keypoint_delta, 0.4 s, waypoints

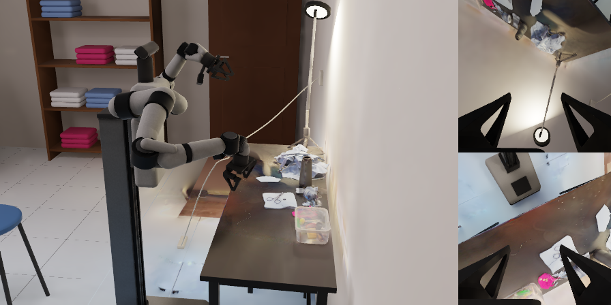R 38 704 1613, -3 97 25, 52 -20 83, 89. L -1 387 2015, 80 59 -8, -21 40 89, 89. Camera 807, 0 34 94, 100 0 0

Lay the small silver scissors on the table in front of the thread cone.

R565494508483494577546478509
